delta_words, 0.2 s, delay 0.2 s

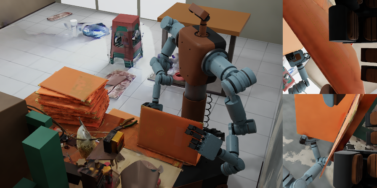R 90 1216 1506, 35 -47 -81, -24 -88 41, 49, tips -75 -71 110, -82 -128 117, -61 -143 115, -14 -82 62, 5 -92 53. L 265 1020 1171, -37 34 86, -90 -34 -26, 43, tips -73 76 106, -78 129 113, -55 140 112, -12 82 61, 8 92 53. Camera 1221, 0 56 83, 100 0 0

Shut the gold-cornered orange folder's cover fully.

R tipaway 0 open 3t500500500i500500500m500500500r500500500l500500500 L right 40 down 46 away 72 tipnear 21 cw 4 tipleft 9 close 21t502504496i505488496m507481494r500500500l500500500
